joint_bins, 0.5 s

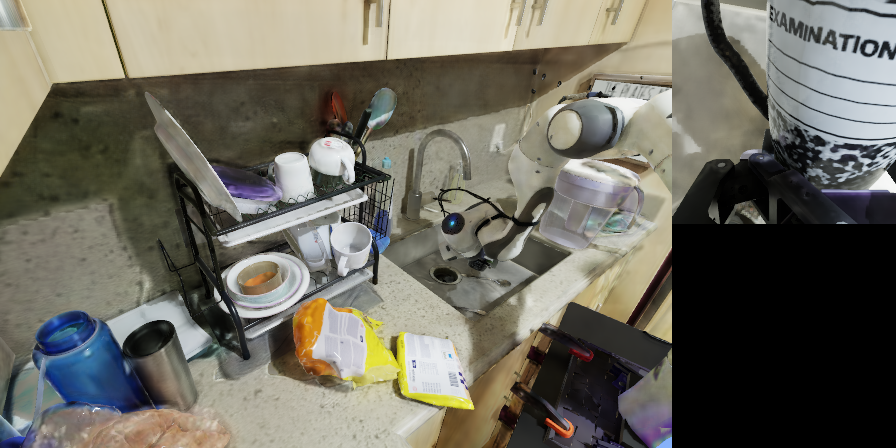R joints -37 57 3 -100 -89 139 -42, 463 -442 -97, -13 -68 -73, -99 11 8, 74. Camera 225 609 630, 57 -64 -51, -75 -66 -1

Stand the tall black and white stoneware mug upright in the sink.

139 149 115 148 113 102 154 97
